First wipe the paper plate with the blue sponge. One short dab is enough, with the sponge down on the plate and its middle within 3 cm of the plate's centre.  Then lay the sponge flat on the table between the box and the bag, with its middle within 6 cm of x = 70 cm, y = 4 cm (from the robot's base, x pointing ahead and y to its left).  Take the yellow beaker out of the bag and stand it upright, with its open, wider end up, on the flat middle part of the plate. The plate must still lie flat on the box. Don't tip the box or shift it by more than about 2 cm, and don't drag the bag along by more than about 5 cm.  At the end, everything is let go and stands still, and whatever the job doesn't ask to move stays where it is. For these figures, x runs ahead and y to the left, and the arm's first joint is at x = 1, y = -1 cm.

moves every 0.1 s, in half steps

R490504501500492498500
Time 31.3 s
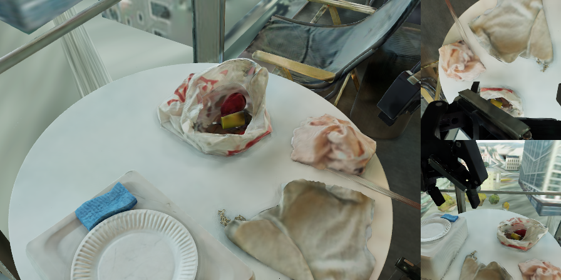C546 R565587347500596528419517444084e624519224

R480508503498484498500
R462516506496468496500
R446522509494456494500
R437528514494450492500
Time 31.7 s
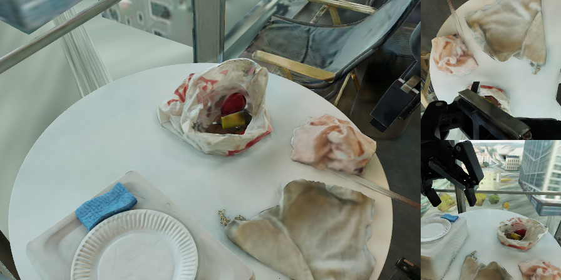C546 R562589347499596528426518435084e625518226

R431530518492446492500
R431528520492444492500
R431526524490444493500
R431524526491444490500
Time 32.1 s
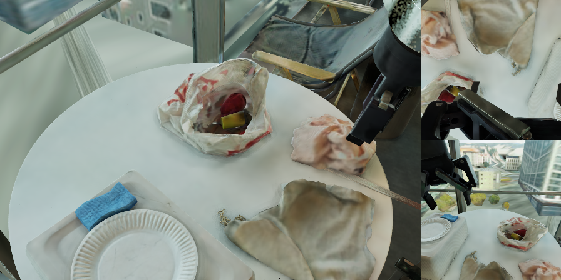C546 R551594347495597523450518415084e626513237

R429522526491442490500
R428524528491442490500
R428524528491442490500
R428524528491444490500
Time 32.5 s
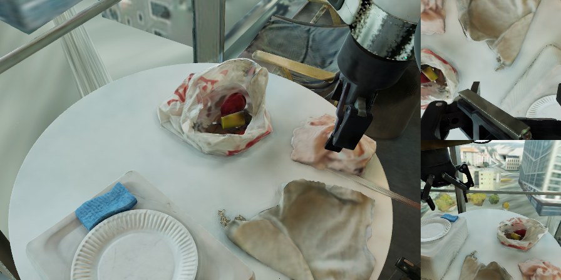C546 R542598348493598518477516404084e623508248

R428524528491444490500
R428524528491444490500
R426526528492444492500
R423526527492444492500
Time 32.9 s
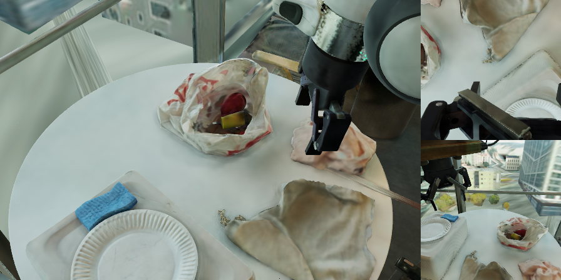C546 R533601350494599513506514401084e617504258

R421528525492444492500
R415528525490444493500
R411530525490444493500
R405532528490444495500
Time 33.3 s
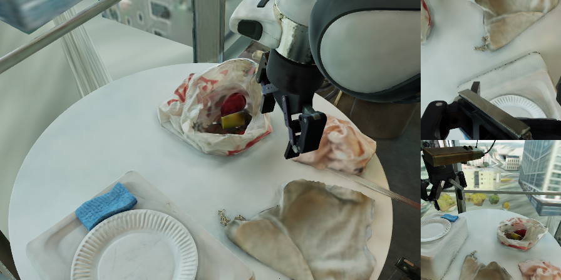C546 R524605351495600509531510405084e610502267

R400536530490444495500
R396538530492448494500
R394540530492452494500
R404536530494460494500
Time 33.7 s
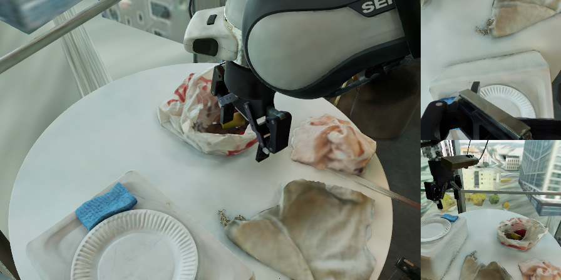C546 R510611352498600504558504418084e596501276

R402536530494466496500
R402536530494470496500
R395536528494472496500
R415528525496480498500
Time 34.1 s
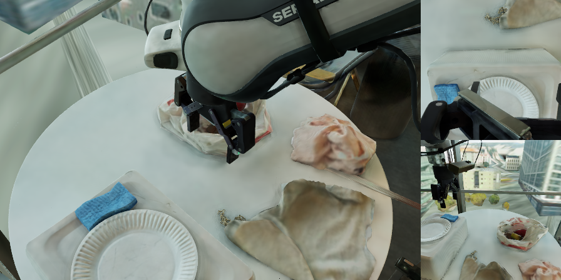C546 R498616355500600502569502428084e584503283

R413530521496486498500
R409530519496488498500
R399532520496490500500
R415526517496492500500
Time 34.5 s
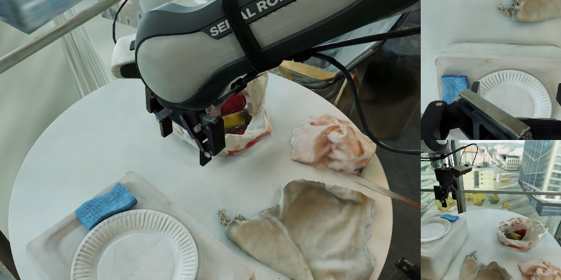C546 R487620357500600502573501432084e574507287

R413530517496494500500
R409532517
R399534518
R415528515
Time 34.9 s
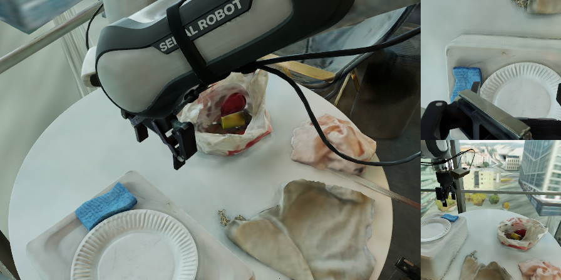C546 R477624358500600502575501433084e566511291

R413530515
R409532515
R401532516
R417526513496504498500
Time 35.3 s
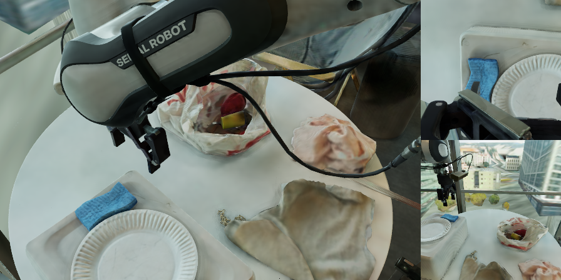C546 R465629360500600502576502435084e556517295

R419528513496504498500
R423526513496504498500
R424524510494504498500
R430520510494504498500
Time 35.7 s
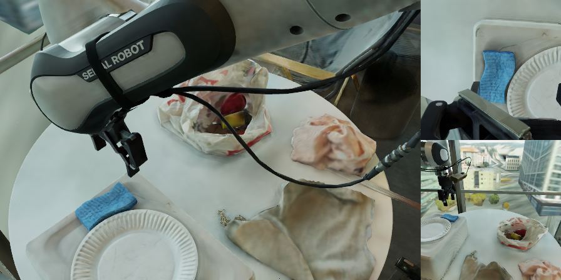C546 R456633362500600502576501434084e549524298

R438518508496504498500
R452512507
R460508504
R464506502
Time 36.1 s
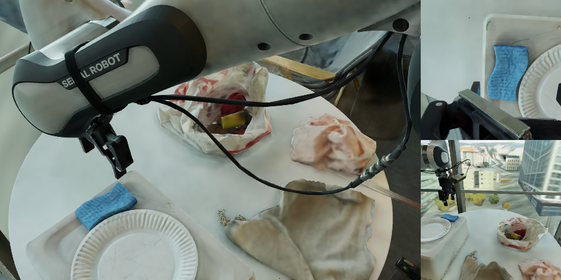C546 R450635363500600502575501434084e545529299

R468504502
R468504502
R468506502
R468506500
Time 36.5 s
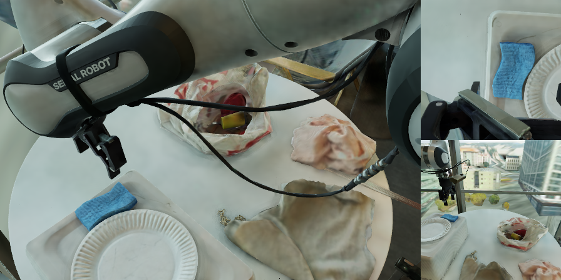C546 R447636363500600502575501434084e543531300

R472506500
R478504499
R484502499
R486500497
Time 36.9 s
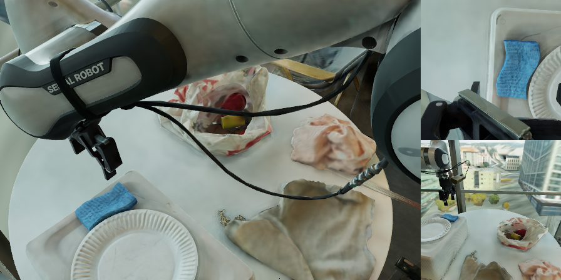C546 R445637364501600502575501434084e542533301

R488498497
R490498497
R492500498
R496500500
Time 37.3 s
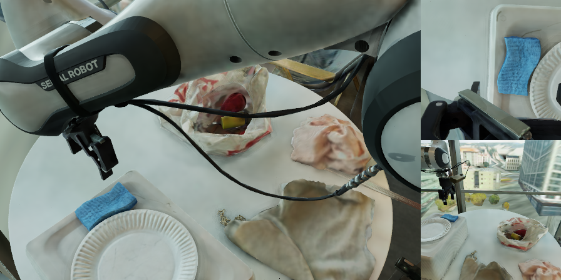C546 R444637363501600500574500433084e541534301

hold
hold
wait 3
R512516501500496500500
R520532503500492500500
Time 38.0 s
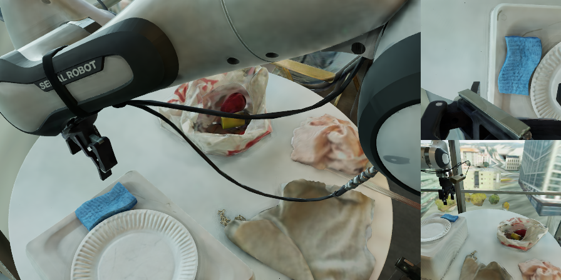C546 R444637363501600500574499433084e541535301

R535556508500484502493
R545576511500478502494
R543570514500480504495
R541572512500480504500
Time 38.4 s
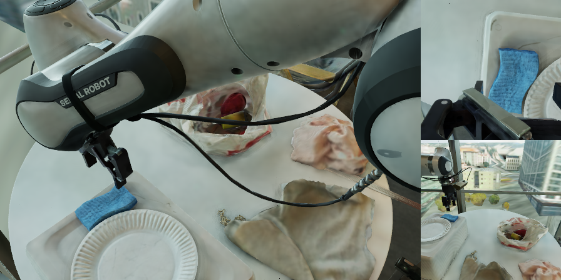C546 R450647364503600499579497438078e541536303

R533566508502480506500
R526556504502482506500
R518552501502486504500
R512544501502488504500
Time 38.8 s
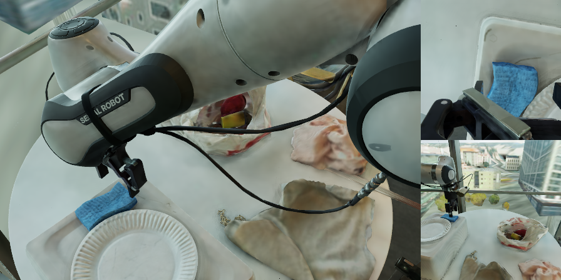C546 R453656365502600498582497443078e541537305

R508538502504490504500
R506534504504490506500
R504524504504492504500
R504520504504492504500
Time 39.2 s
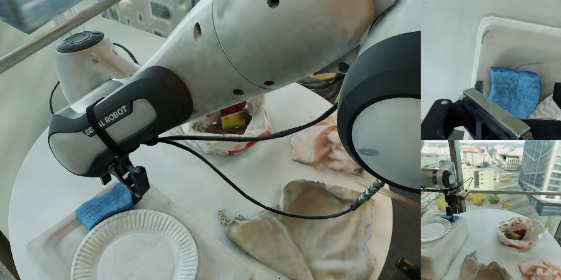C546 R454660365502600498583497444078e540539306

R502518504504492504500
R502520504504492504500
R502522504504494504500
R502524506504494504500
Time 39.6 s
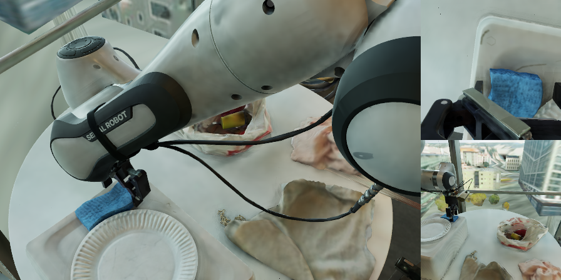C546 R454663365502600498583497444078e539540306

R502520506504494504500
R502514506504494504500
R500508506504494506500
R500502506504494506500
